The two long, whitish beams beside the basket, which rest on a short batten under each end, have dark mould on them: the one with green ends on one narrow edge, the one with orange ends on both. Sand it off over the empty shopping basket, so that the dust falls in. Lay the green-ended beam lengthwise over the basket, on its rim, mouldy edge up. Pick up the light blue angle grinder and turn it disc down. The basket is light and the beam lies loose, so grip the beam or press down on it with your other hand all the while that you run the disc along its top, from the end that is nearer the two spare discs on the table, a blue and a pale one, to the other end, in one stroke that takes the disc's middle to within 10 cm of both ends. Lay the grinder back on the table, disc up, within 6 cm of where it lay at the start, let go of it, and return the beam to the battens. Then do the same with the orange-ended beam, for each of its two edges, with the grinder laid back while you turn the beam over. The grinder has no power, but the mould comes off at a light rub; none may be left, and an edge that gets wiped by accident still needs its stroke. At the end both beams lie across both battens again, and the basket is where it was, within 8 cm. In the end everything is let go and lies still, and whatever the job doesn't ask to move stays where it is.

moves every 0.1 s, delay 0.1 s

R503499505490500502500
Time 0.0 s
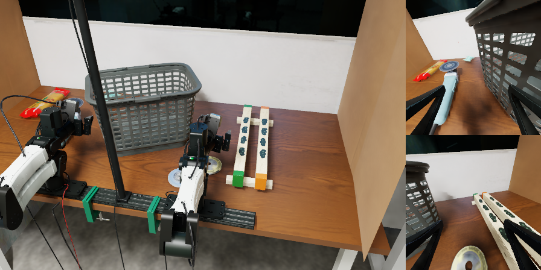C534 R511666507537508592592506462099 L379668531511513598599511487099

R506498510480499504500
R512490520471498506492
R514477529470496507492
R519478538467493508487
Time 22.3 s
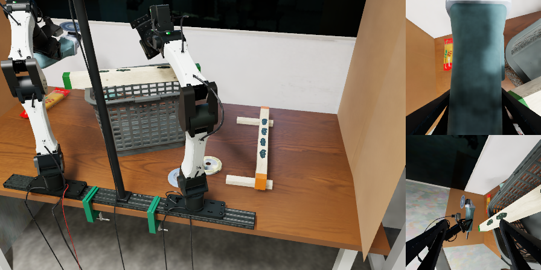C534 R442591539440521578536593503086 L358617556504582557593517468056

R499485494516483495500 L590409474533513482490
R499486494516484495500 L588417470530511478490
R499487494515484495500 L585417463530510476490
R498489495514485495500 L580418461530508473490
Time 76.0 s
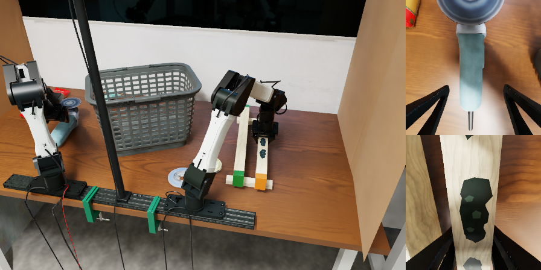C534 R560702534503598519599500483040 L346688551505588547600498493085

R499501500500500500462
R498501499500500500462
R499501499500500500462
R500490502501499499490
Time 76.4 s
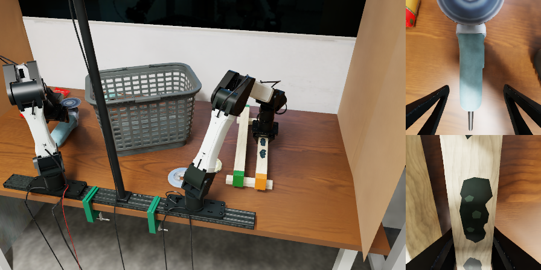C534 R560702534503598519599500483038 L346688551505588547600498493085

R502478505503499499490
R502462506504499498490
R504446507505499497490
R506431510506500496490
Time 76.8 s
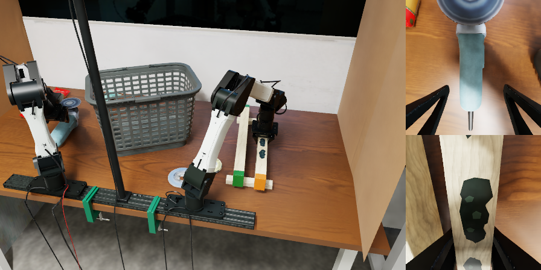C534 R559702532501599516599502483038 L346688551505588547600498493085

R511420515509500493490
R502407519513494488490
R491397522517489485490
R473386519519482483490
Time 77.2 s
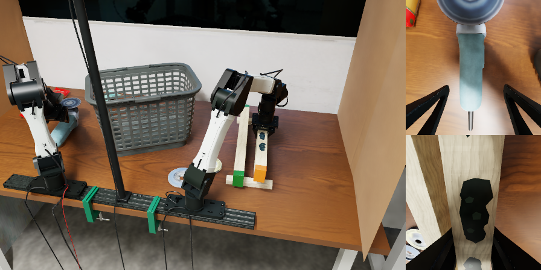C534 R557691530498599511599503484038 L346688551505588547600498493085

R458379521521476481490
R447378522523471480490
R443382519524469480490
R439389514523468481490
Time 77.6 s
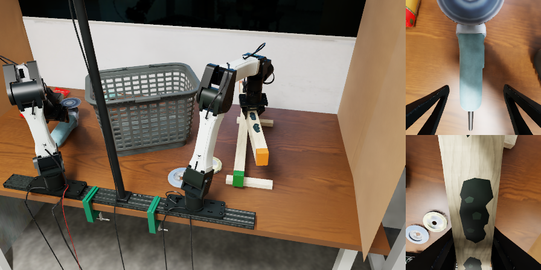C534 R543668532505598521600494508038 L346688551505588547600498493085

R436394510523468482490
R432400508524466483490
R428403505524465485490
R423412502523463487490
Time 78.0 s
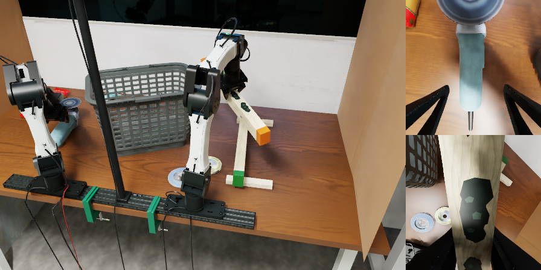C534 R521647535506594534590480540038 L346688551505588547600498493085

R420420499522462488490
R417430496521461490490
R417436493519461491490
R418441491519462492490
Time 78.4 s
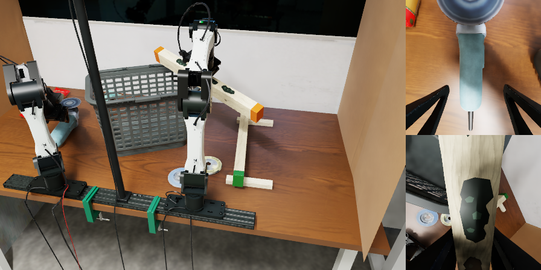C534 R495634535497591542564469571038 L346688551505588547600498493085

R419444491518463493490
R421451491517465494490
R423458493515466494490
R427467497513468495490
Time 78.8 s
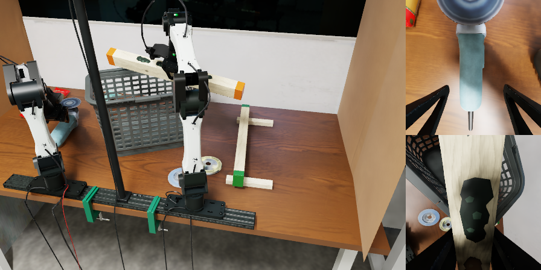C534 R468626532484588545527460587038 L346688551505588547600498493085

R431471498513470495490
R441475501513475497490
R449478503513478498490
R468484512511486501490
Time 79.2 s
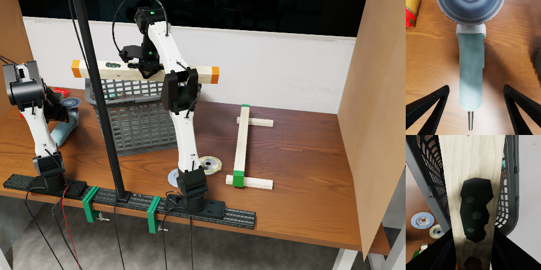C534 R445626533476588540495457590038 L346688551505588547600498493085

R483490521510493502490
R492493523508497504490
R495493522507498504490
R499495515504499504490
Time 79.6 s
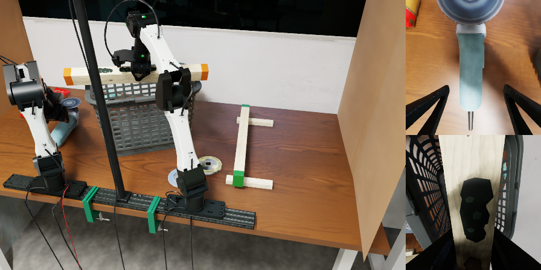C534 R438631539476589539485457589038 L346688551505588547600498493085

R498496512503499504490
R496497509503499505490
R495499506502498504490
R496499503501499504490
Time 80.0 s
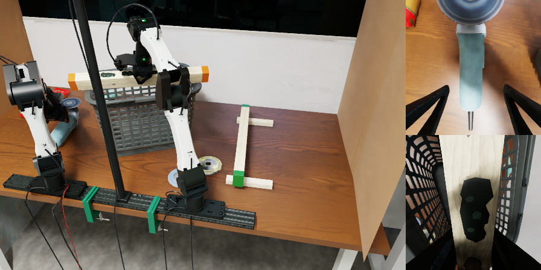C534 R438637544478590538485458590038 L346688551505588547600498493085

R496504501498499503490
R496504501498499502508
R496503501498499502500
R496503502498499502516
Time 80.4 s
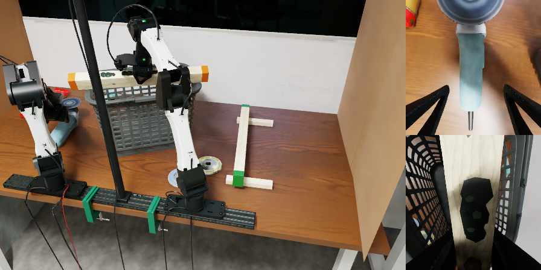C534 R438637544477589539485458589038 L346688551505588547600498493085

R496503502498499503516
R496501503499499503528
R496498501499499503520
R496493500501499502527
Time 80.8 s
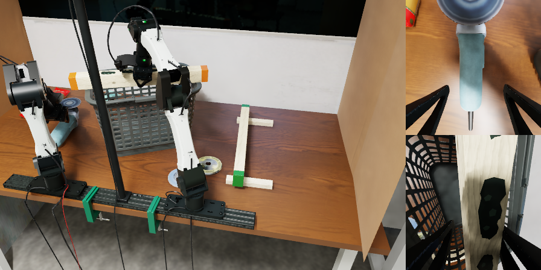C534 R438638545477590538486458590067 L346688551505588547600498493085

R497488499502498502518
R499479496505499503515
R500473494508499503508
R505466488510499503506
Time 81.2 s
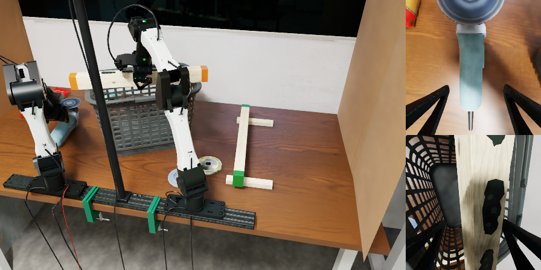C534 R438637545476589538486458590094 L346688551505588547600498493085

R511456482512499504500
R514456480512499503500
R513460482511500502500
R509475488507500501500
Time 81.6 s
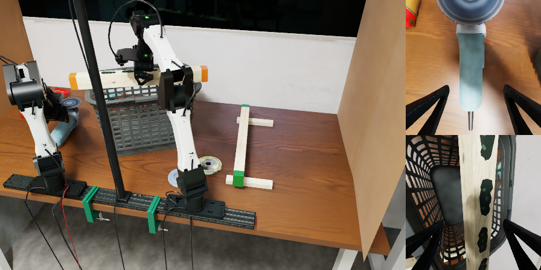C534 R440629541473585545486451586097 L346688551505588547600498493085

R505486493504500500500
R504491495
R504490496
R504490496
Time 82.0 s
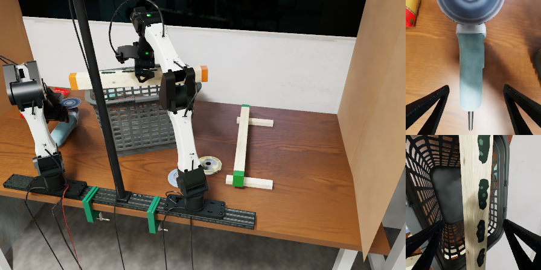C534 R441626540472584546486449585097 L346688551505588547600498493085

R503490496503501500500
R503490496503501501500
R503490496
R502493497
R500498499
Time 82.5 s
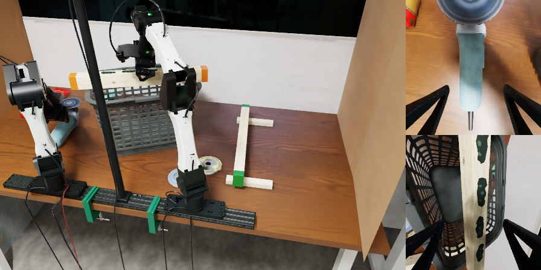C534 R442624539472583549486447583097 L346688551505588547600498493085

R499502501
R499503502
R499503501
R499502501
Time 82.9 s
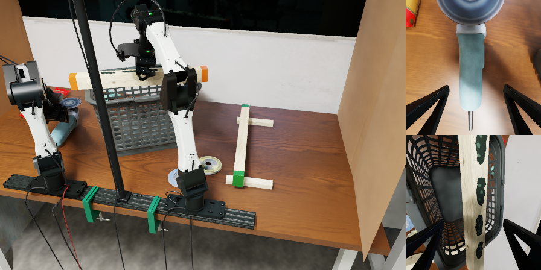C534 R442623539472583549486446583097 L346688551505588547600498493085

R499502501
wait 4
L499504502
L498509503
L496520506
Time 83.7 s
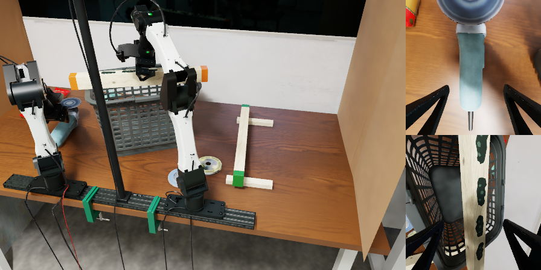C534 R442624539472583549486446583097 L346689551505588547600498493085

L495530507
L497540503
L499545498497500499500
L500543496497500499500
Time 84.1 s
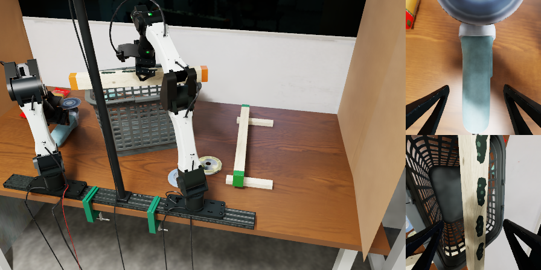C534 R442624539472583549487446583097 L343696556504587549600499493085

L501541494497500499500
L502533492496500499500
L503527491496500498500
L502517492
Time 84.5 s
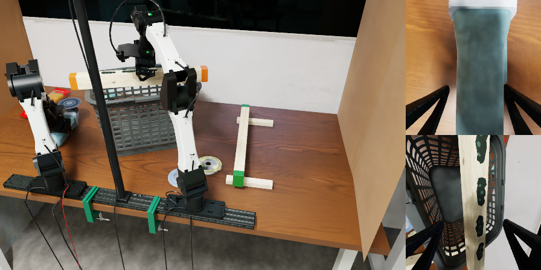C534 R442624539472583549487446583097 L343707556504587549600499493085

L502511493
L503508493
L503507493
L503507493
L503507493
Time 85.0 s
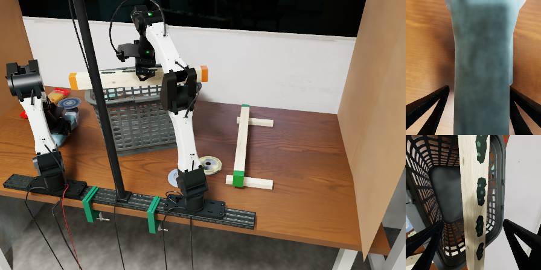C534 R442624539472583549487446583097 L343709556505588548600498493085

L502506495
L501504497
L502504497499500500460
L502504497499501500460
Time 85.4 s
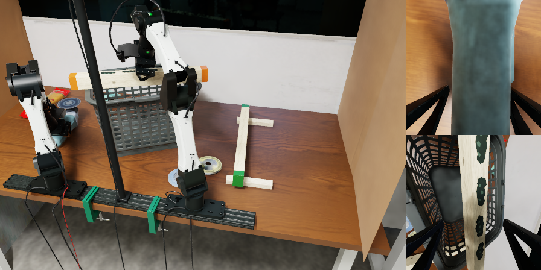C534 R442624539472583549487446583097 L343709555505588548600498494075

L501504497499500501460
L499504497498500502460
L499504496498500502460
L499504497498500502460
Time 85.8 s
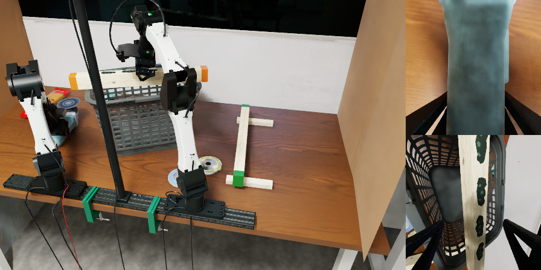C534 R442624539472583549487446583097 L344709556507587548600496493056

R500497500499502504500 L498483509505501502490
R499494499498504508500 L498462522512503502490
R497490498496507514500 L498437528517504502490
R496487496494509519500 L498412534521504503490
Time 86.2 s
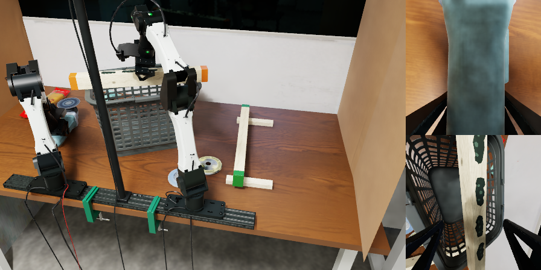C534 R442624539471582549490447584097 L344709555507588548600496493056

R495484494493510524500 L498399533522504503490
R495481492492511526500 L496389539525505504490
R494479490490512528500 L498370551530507505490
R493479490489512529500 L501352563535509506490
